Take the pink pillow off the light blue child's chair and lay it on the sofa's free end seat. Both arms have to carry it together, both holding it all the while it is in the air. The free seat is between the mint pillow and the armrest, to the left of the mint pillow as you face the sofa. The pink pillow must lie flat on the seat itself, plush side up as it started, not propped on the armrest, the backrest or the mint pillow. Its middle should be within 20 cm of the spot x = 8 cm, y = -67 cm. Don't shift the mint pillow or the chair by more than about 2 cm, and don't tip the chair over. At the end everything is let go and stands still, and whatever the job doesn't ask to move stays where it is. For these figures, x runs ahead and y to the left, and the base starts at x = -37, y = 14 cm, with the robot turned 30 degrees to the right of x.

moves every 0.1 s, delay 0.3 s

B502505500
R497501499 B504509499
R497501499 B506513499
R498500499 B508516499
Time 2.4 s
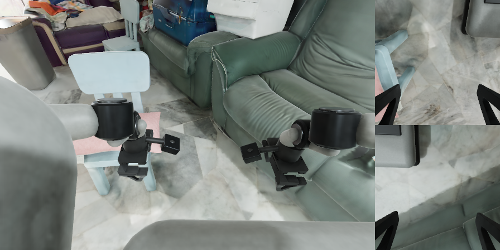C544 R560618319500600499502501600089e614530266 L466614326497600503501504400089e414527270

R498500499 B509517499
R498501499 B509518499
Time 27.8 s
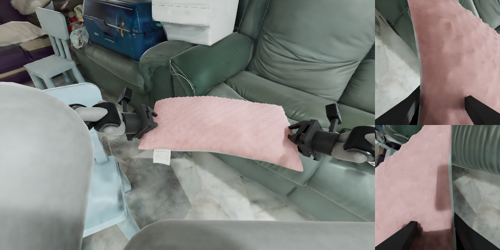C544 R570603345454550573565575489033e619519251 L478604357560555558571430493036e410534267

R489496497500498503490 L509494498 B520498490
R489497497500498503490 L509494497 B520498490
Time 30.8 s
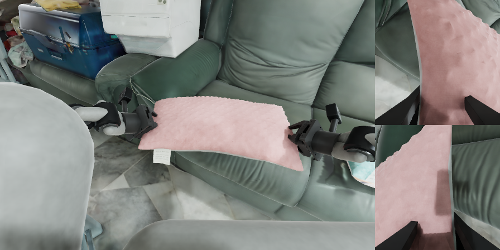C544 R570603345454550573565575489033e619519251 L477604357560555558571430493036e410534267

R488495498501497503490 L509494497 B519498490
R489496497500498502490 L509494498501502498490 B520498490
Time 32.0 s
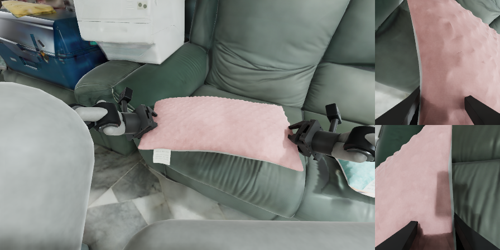C544 R570603345454550573565575489033e619519251 L477604357560555558571430493036e410534267

R489496498500497502490 L509494498501503498490 B510499496
R488495498501497503490 L509493498501503498490 B505500498
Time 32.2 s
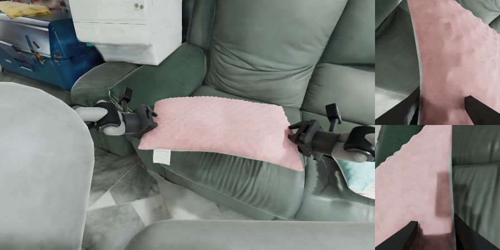C544 R570603345454550573565575489033e619519251 L477604357560555558571430493036e410534267

R488496497500498503490 L509494498501502498490
R489496497500498502490 L510494497501502498490
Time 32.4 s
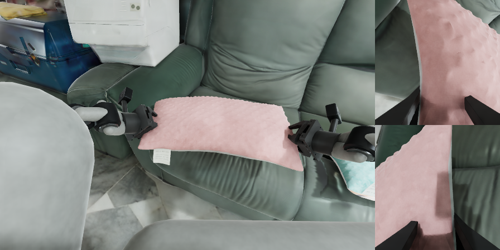C544 R570603345454550573565575489033e619519251 L477604357560555558571430493036e410534267

R489496498500498502490 L509494498501502498490
R496495502501499503490 L518493506501504498490
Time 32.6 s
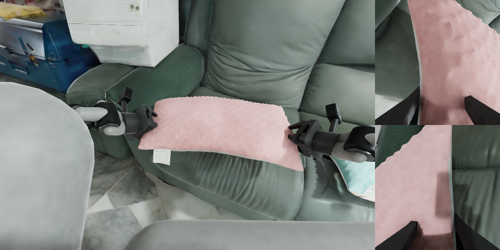C544 R570603345454550573565575489032e619519251 L477604357560555558571430493036e410534267

R504496506500500503490 L527493515501505498490
R512497511500501503490 L535494522501506498490
R514495513501501502490 L537493525502506498490
R507496510501501503490 L531492519502506498490
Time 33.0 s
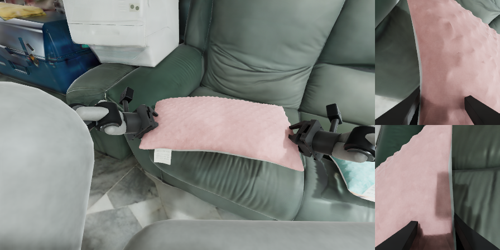C544 R571603345455551573565575488032e619519251 L479604359561555557571430493036e411536268

R507498509500501503490 L531494518501506498490
R509500511500501503490 L533496521501506499490
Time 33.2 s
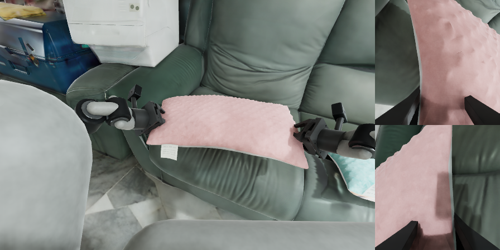C544 R576603348456551574565575487032e619519251 L484605363562555555570429491036e413541273

R514500513501502502490 L538497524502506498490e523511531
R513505513501502503490 L537501523501506499490e525508530
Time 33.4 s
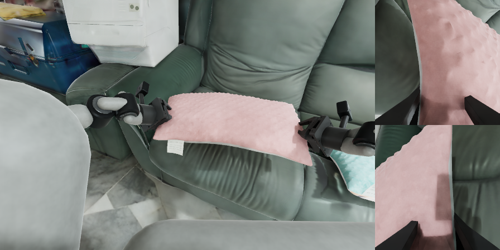C544 R580603350458551575565575485032e619520251 L488605367564555554570429490036e415545277

R511510512500501504490 L535503524502506499490
R510512512500501504490 L535507522501506499490
